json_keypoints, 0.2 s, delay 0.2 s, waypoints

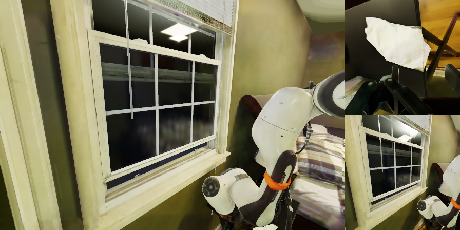R 421 -47 99, -12 -59 -80, 16 78 -60, 64. Camera 228 538 711, 74 -64 -20, -65 -76 1
{"arm": {"points": [435.1, 23.9, 194.7, 414.0, -79.9, 124.4, 427.2, -14.7, 73.8]}}

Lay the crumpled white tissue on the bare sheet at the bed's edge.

{"arm": {"points": [439.9, 44.8, 140.7, 416.1, -68.5, 90.3, 426.5, -17.4, 31.6]}}
